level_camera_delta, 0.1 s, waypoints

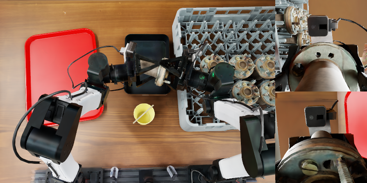R 82 699 294, -95 2 30, 1 100 -4, 93. L 56 700 295, 99 1 11, 0 -100 1, 86. Camera 909, 0 95 30, 100 0 0

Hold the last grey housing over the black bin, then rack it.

R502499499502500500459 L461503494499499501505
